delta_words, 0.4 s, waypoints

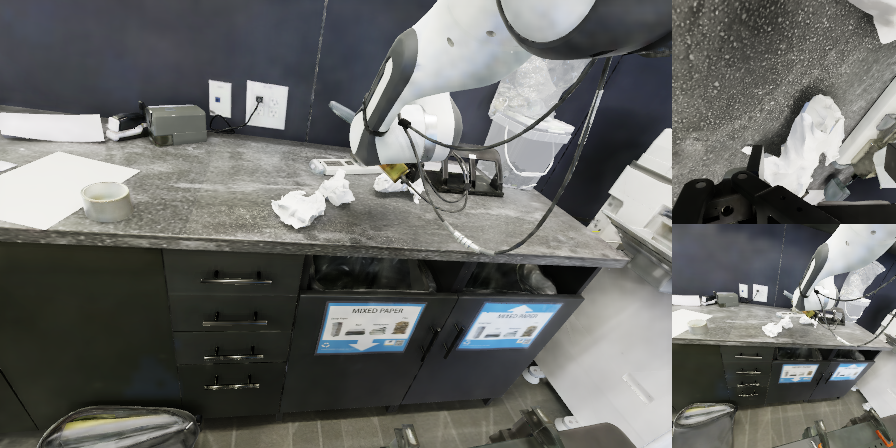R 206 312 784, 13 80 59, -69 -35 63, 88. Camera 432, 10 54 84, 98 -18 0

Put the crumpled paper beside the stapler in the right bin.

R left 12 down 10 away 18 tipaway 2 cw 1 tipright 1 open 1
